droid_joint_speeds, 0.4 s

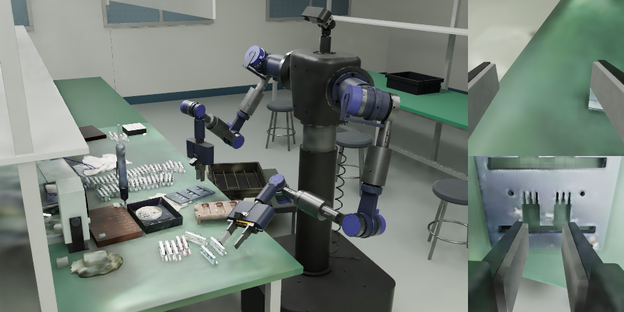R joints 122 -82 -96 -98 15 127 3, 398 -249 72, 1 0 -100, 38 -92 0, 20. L joints 77 79 -33 -96 48 104 -84, 471 355 86, 77 49 -41, 46 -87 -17, 59. Camera 936 1678 903, -32 -88 -34, -94 34 0

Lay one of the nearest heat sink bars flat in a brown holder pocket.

[0.00, 0.00, 0.00, 0.00, 0.00, 0.00, 0.00, 0.79, 0.17, -0.02, 0.53, 0.10, 0.51, -0.30, -0.56, 0.36]
